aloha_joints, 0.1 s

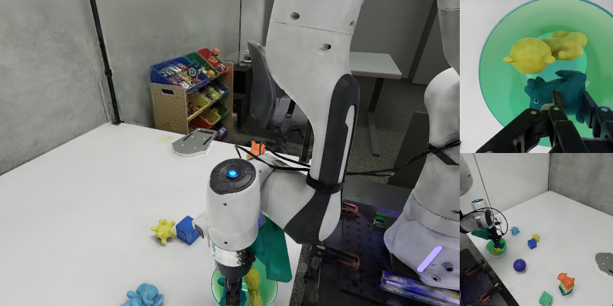R joints 21 29 4 -143 -38 168 43, 375 202 79, 2 -10 -99, -32 94 -10, 26. Camera 256 533 642, 31 -80 -51, -93 -36 0
[0.367, 0.512, 0.063, -2.496, -0.664, 2.937, 0.758, 0.29]

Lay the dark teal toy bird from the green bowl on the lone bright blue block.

[0.205, 0.315, 0.243, -2.570, -0.484, 2.822, 0.575, 0.00]
